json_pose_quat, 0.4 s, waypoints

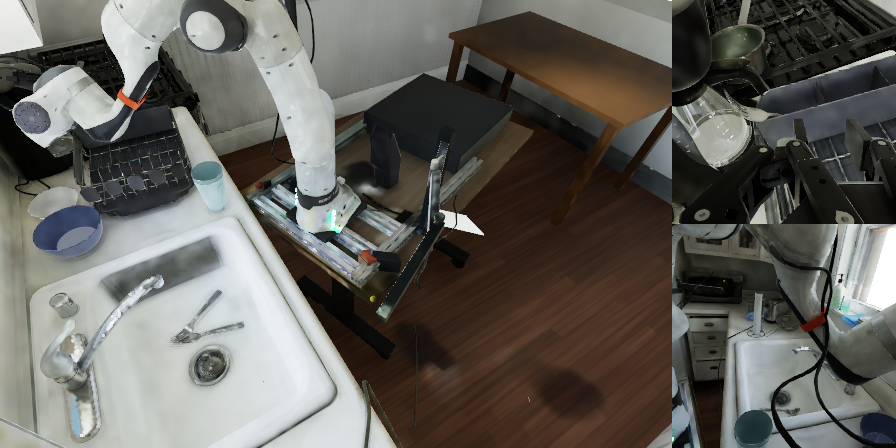R 333 -620 249, -42 -78 -47, -81 56 -19, 35. Camera 596 597 864, -51 -44 -74, -66 75 0
{"arm": {"position": [0.333, -0.620, 0.249], "rotation": [0.412, 0.356, -0.780, 0.309], "gripper": 0.035}}

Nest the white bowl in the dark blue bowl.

{"arm": {"position": [0.375, -0.545, 0.261], "rotation": [0.288, 0.187, -0.901, 0.265], "gripper": 0.030}}
